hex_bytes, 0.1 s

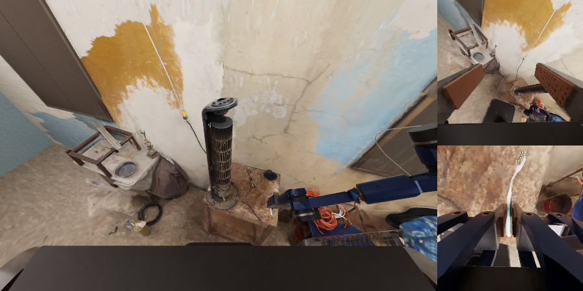R 287 816 342, 2 97 25, 100 0 -9, 8. L -487 67 266, 7 67 74, 83 -45 33, 75. Base. Camera 858, 0 71 71, 100 0 0

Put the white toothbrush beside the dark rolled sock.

8B77D47BA81E80478AFFF800800800800800800012800800800
